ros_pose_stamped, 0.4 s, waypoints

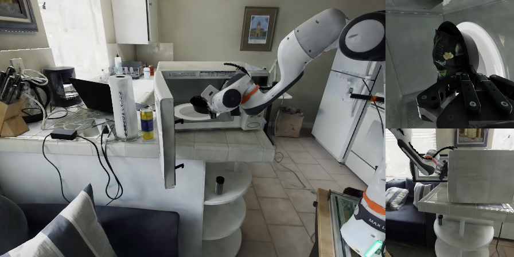R 706 -256 109, 58 -71 -40, -25 31 -92, 10. Camera 288 680 440, 44 -80 -41, -87 -49 2
pose: {position: {x: 0.7063, y: -0.2560, z: 0.1085}, orientation: {x: -0.279, y: 0.789, z: -0.515, w: 0.187}}
gripper: {position: 0.0097}

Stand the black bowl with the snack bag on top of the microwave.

pose: {position: {x: 0.6939, y: -0.2443, z: 0.1411}, orientation: {x: -0.279, y: 0.791, z: -0.513, w: 0.183}}
gripper: {position: 0.0004}
